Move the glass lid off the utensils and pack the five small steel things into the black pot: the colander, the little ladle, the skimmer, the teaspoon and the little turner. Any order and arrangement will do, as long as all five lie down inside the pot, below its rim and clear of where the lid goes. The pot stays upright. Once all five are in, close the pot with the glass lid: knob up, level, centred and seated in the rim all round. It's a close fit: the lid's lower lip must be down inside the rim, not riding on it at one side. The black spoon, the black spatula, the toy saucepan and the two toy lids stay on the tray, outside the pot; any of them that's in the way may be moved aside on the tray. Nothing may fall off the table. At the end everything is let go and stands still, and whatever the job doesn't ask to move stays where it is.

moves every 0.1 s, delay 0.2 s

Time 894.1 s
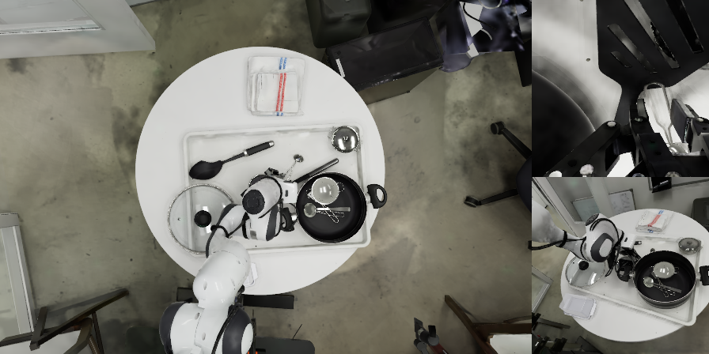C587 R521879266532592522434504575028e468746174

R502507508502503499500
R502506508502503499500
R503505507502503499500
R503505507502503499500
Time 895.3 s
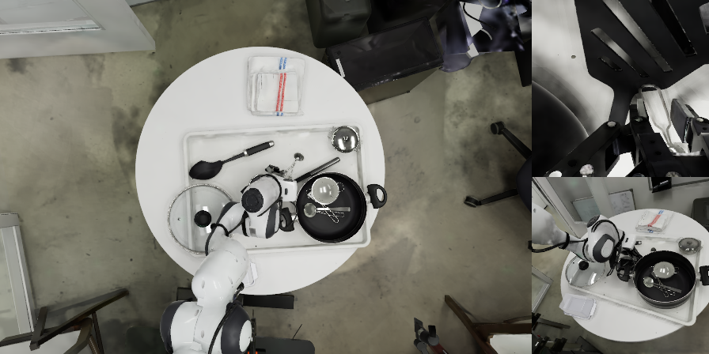C587 R522881269533591524436503577028e467750174

hold
hold
hold
hold
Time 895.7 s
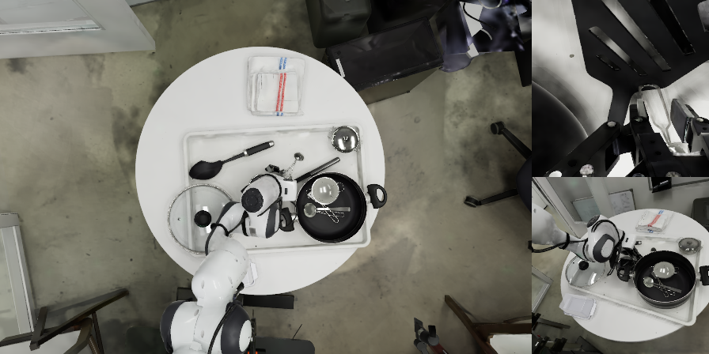C587 R522881269534591525436503577028e467751174

R500500499500500500473
R500500499500500500473
R500500499500500500475
R500500498500500500485
R500500498500500500485
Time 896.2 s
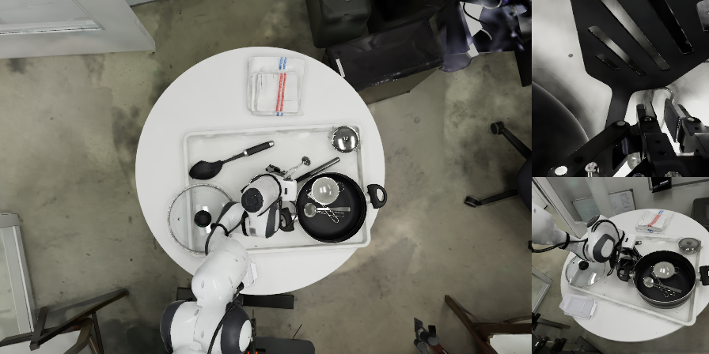C587 R522881270534591525436503577016e467751174

R500500498500500500485
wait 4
R500498498
R500495498
R500487498
R500480498
R500469498
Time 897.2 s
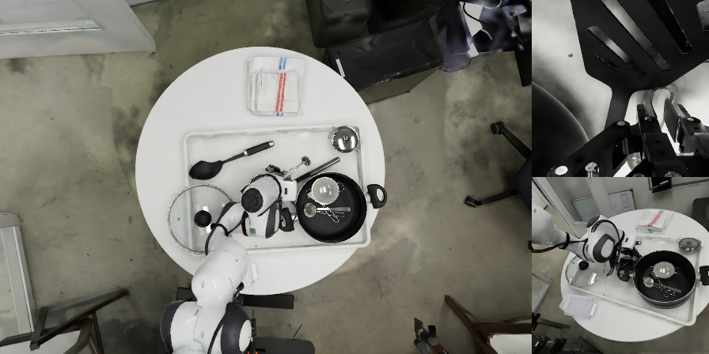C587 R522881270534591525436503577015e467750174

R499459500
R498458501
R497462500
R497472498
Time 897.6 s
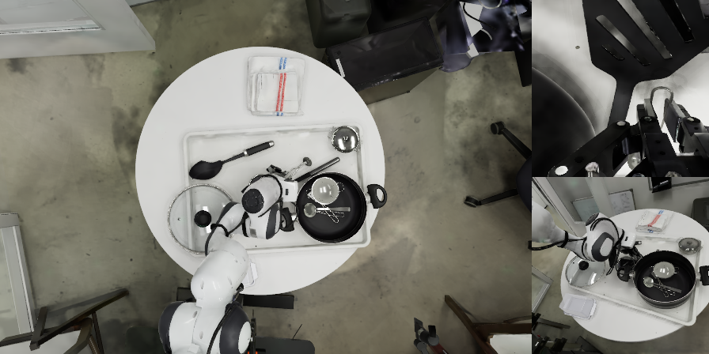C587 R523877269534591525437502578015e466747174

R497480497
R497485497
R498487498
R498488500
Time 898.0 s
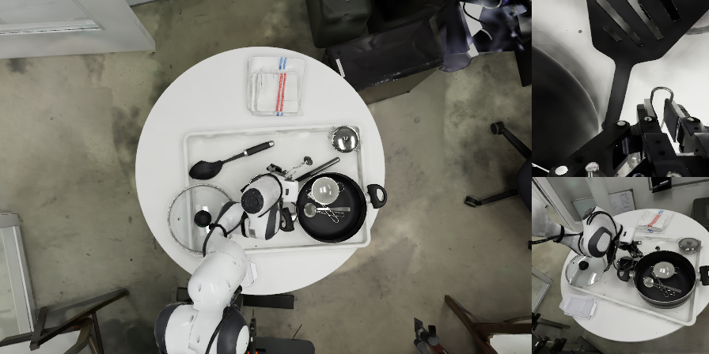C587 R523872269534591525438502578015e466742174

R499491500
R500495500
hold
hold
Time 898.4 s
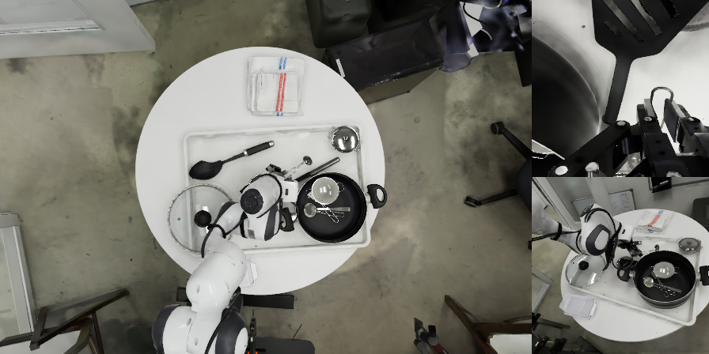C587 R522869269534591525436502577015e465739174

R500503500
R500502501
R500502502
R500502502
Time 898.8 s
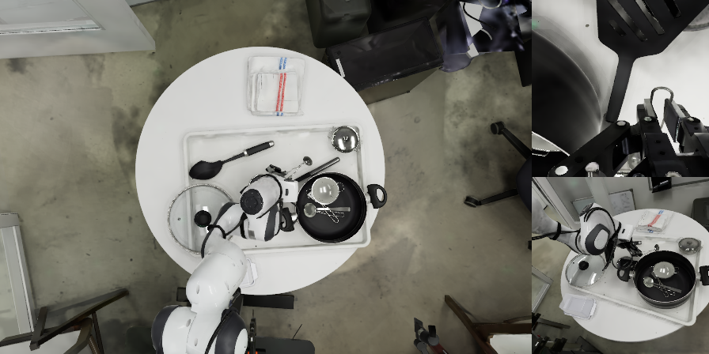C587 R522868269534591525436503577015e465738174

R500502502
R500502502
R500502502
R500502502
R500501503
R500501503
R501501503
R501501502
R501502501
R501502501
R501502501
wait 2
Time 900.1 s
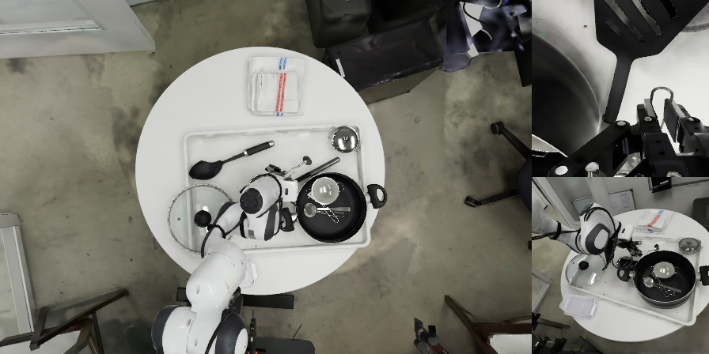C587 R522869269534591525436503577015e465738174

hold
hold
hold
R500492500
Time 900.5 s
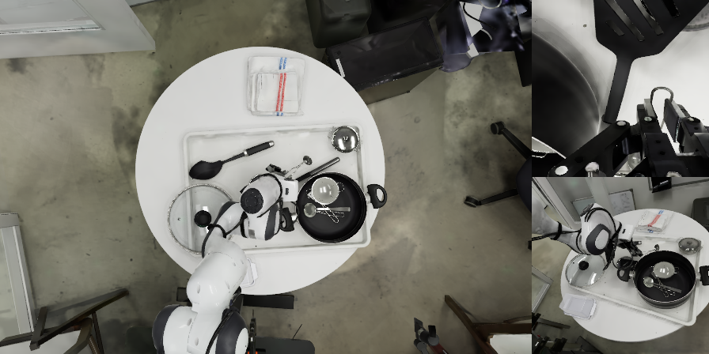C587 R522869269534591525436503577015e465739174

R500485499499500501490
R502464497499500502490
R505444493498500503490
R516432478496500505490
R525428461495499506490
R540444439494498507490
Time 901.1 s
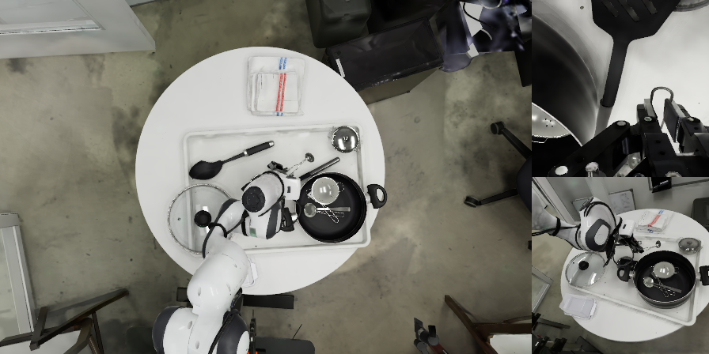C587 R524862272533591526437501577015e467734173

R551461423494498507490
R554489416494497507490
R552509417495497507490
R540531431497497505490
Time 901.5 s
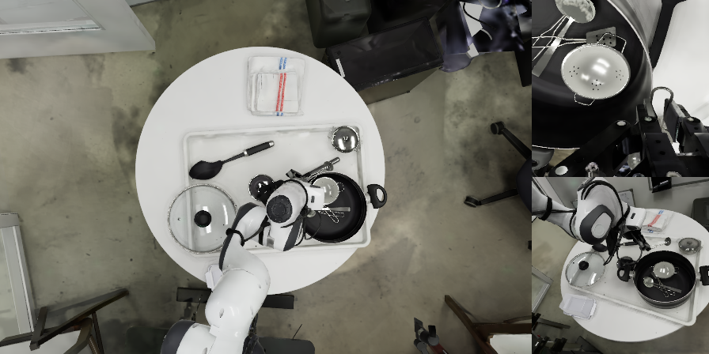C587 R540847260529593522437501578015e477719167

R530545445499497503490
R516553463500497501490
R508557477501496500490
R502550488501497499490
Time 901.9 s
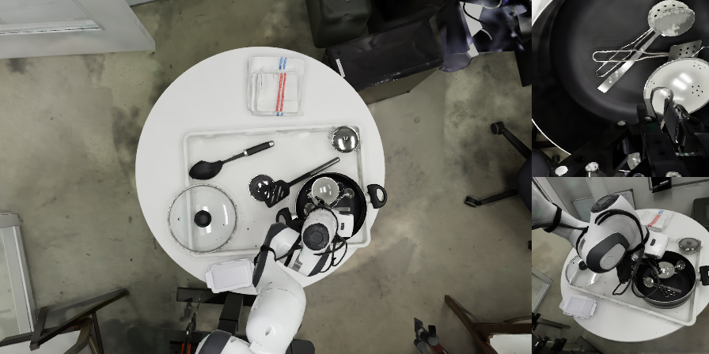C587 R556855239524596518438501578015e492717162

R502540496502497499490
R503527501502497498490
R503517503502497498490
R503509503501497498490
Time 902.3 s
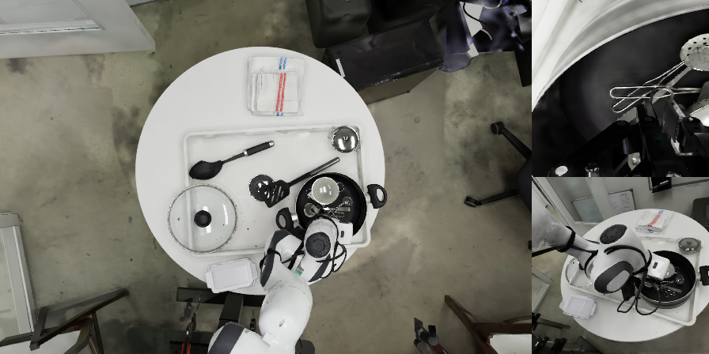C587 R557869234522596518437500578015e497725162

R502504503501498498490
R501501501501498499514
R501501500501498499512
R500501499501498499512
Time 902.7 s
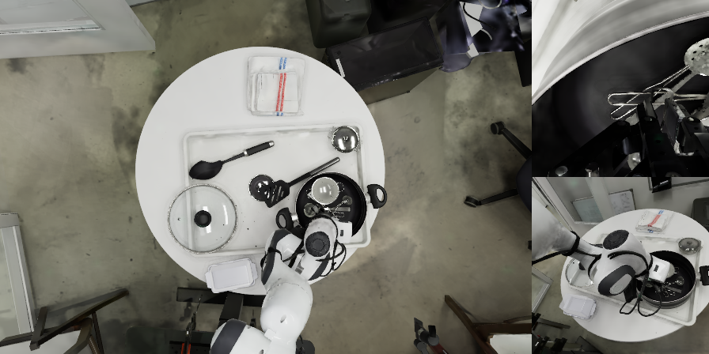C587 R557872234523596518437500577015e498729163

R500501498
R500501498
R499501498
R499501498
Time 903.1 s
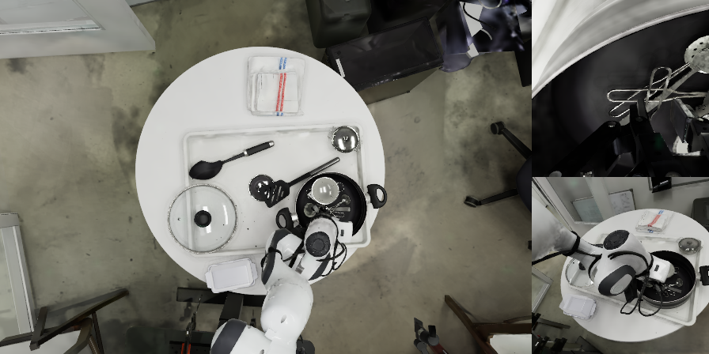C587 R558872235523595519436500577028e498729163

R498500498
R498499498
R499499498
R499499498
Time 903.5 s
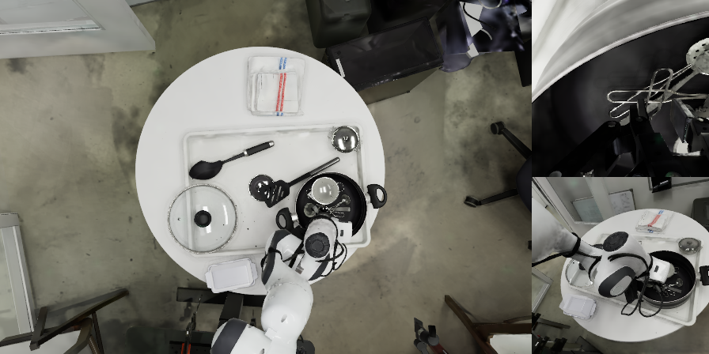C587 R558873235523595520435500576028e498730163

R499498498
R499498499
R499498499
R499498499
R498491499
R496484499
R490464499
R484447499
R467431498
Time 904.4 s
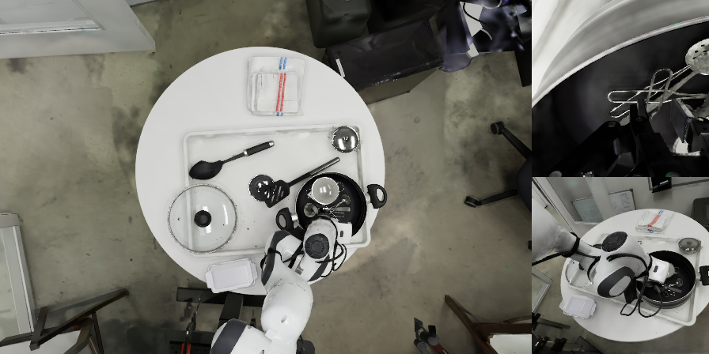C587 R558872235523595520435500576028e498728162

R451422495497499501500
R427433490494497505508
R411448485491496508508
R401468482490496510513
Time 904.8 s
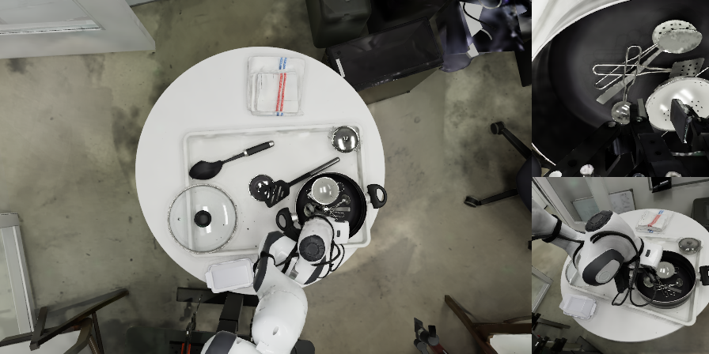C587 R550855238523595523433498574028e493714160

R397483482490496511506
R397493484491497511512
R400497486491497511506
R402498488491497510511
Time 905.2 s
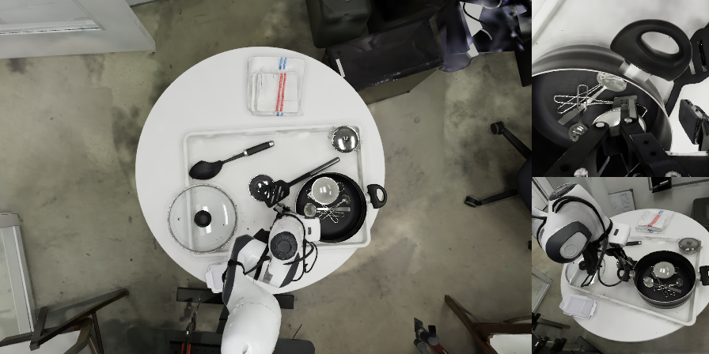C587 R521845236512598517427497568042e482700156

R403497490491497510506
R404496491491497510512
R404496492491497510508
R412497493491498509511
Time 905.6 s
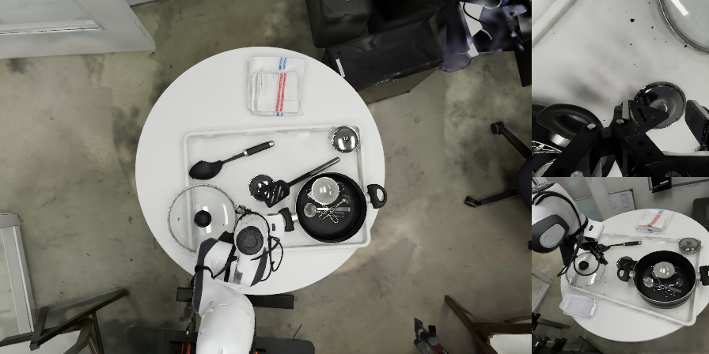C587 R490846234501599511422494562053e474695155

R420497494492499508500e474498502
R436498495493500506506
R447498497493501505500
R464498499494501504500
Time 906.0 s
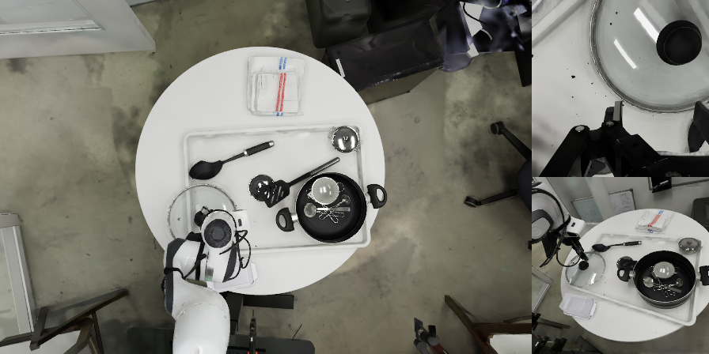C587 R463845233491599504418490557065e468694155

R476498501495502503500
R488498503496504502500
R495499504497504501500
R497499504497504500500
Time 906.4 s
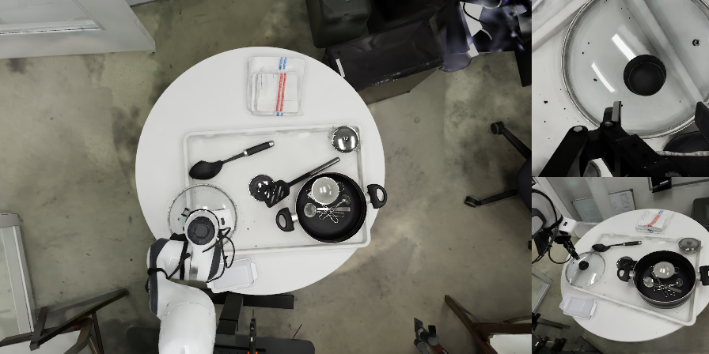C587 R451845231487599501417488554067e465694155

R498499504497504500500
R498499504497504500500
R498499504497504500500
R498500505498504500500
R499501504499503500500
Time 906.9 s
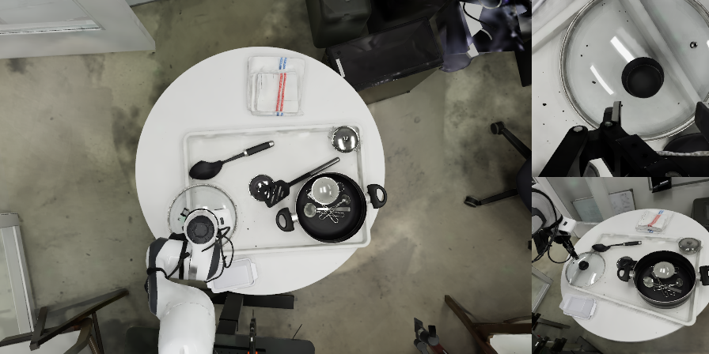C587 R450845231486599500417488555067e465694155

R500502502
R501503500
R502503500
R501503500
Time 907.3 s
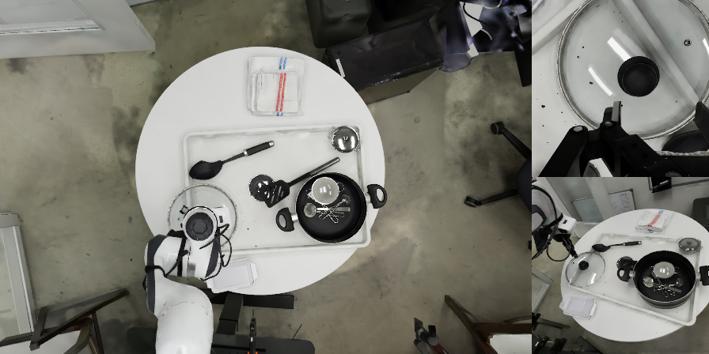C587 R449844232486599499419489557067e464694156

R501503500
hold
hold
hold
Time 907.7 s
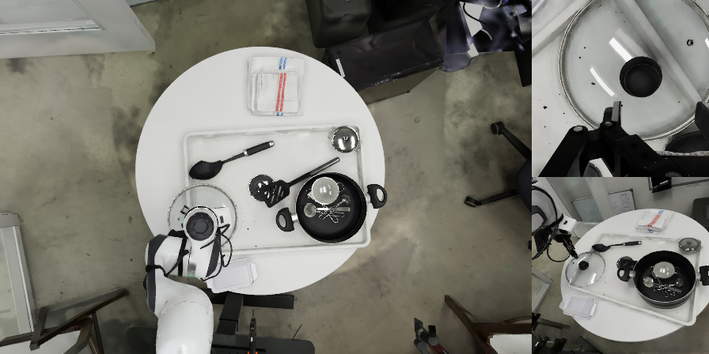C587 R450845232486599499419489558067e464694156

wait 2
R499506500
R499512500
R498528499
R497541499500500501500
R495548499
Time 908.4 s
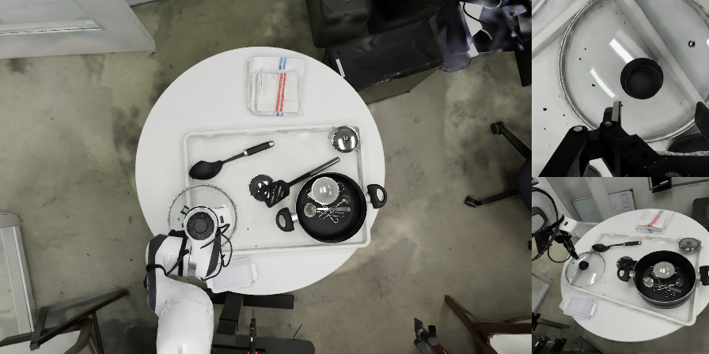C587 R450846231486599498419490558067e464696157

R494550500
R493544503
R493537504
R494526506
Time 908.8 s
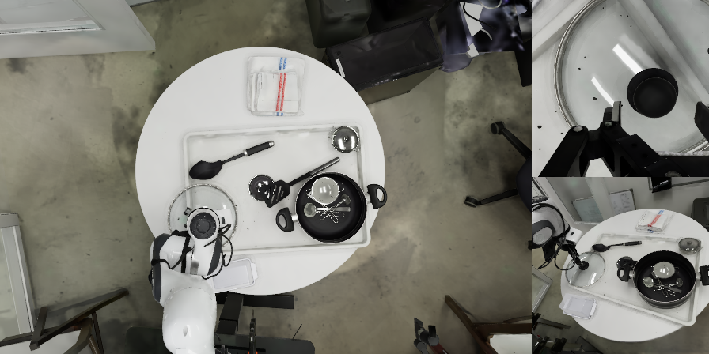C587 R449859229485599497420490559067e464703162

R495517506
R497509506
R498503505
R498500504
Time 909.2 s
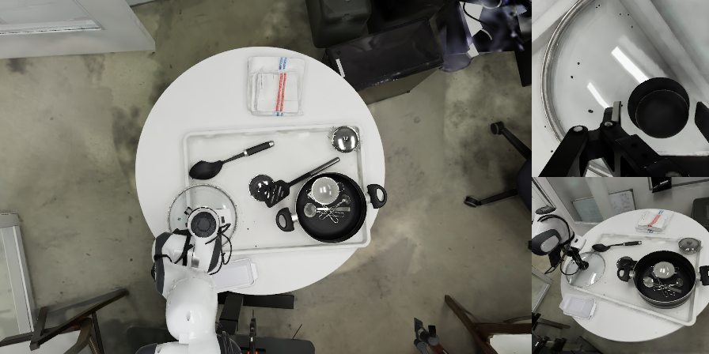C587 R448867230485599497420490559067e464710166

R498500503
R498500502
R498500501
hold
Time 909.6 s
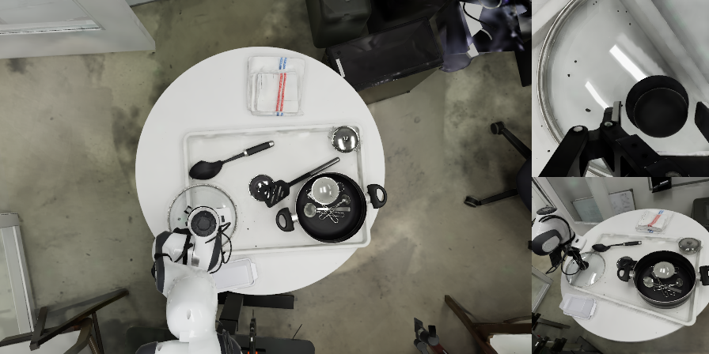C587 R448868230485599497420490559067e464711166

hold
hold
hold
hold
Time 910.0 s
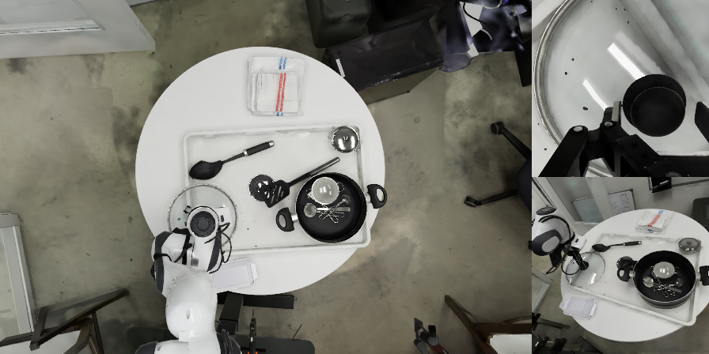C587 R448868231485599498419489558067e464711166

hold
hold
R501499499500500500460
R501499499500500500460
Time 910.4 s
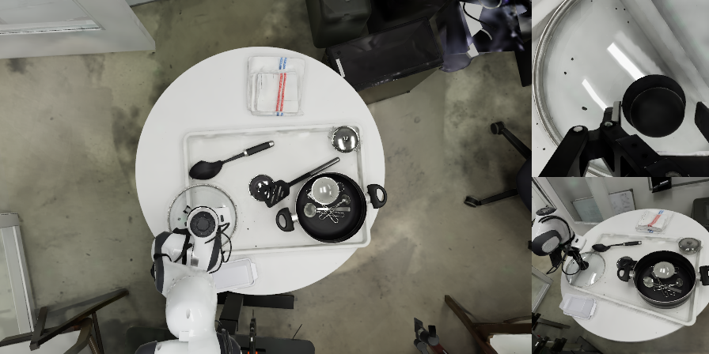C587 R447868231485599498419489558067e464711166

R501499499500500500460
R501499499500500500460
R501499499500500500460
R501499499500500500460
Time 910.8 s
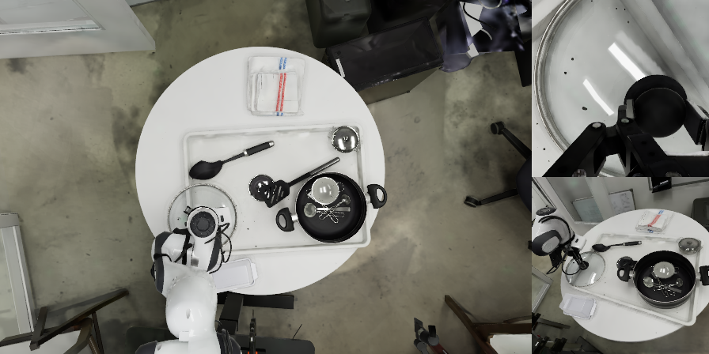C587 R447868231485599498419489557046e464711166

R501497499500500500460
R501495499
R504490499
R508485500
R520471501500500499490
R530456503501500498490
